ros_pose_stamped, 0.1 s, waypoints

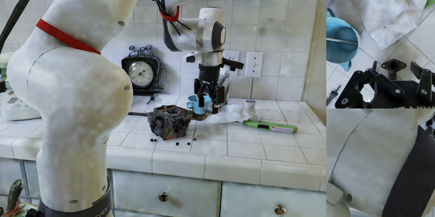R 637 -116 65, 0 -1 -100, -68 -73 0, 79. Camera -369 -282 429, 89 30 -34, 32 -95 0
pose: {position: {x: 0.6370, y: -0.1157, z: 0.0653}, orientation: {x: 0.930, y: -0.368, z: 0.003, w: 0.002}}
gripper: {position: 0.0788}

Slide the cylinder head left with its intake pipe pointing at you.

pose: {position: {x: 0.6366, y: -0.1156, z: 0.0653}, orientation: {x: 0.929, y: -0.370, z: 0.000, w: 0.001}}
gripper: {position: 0.0414}
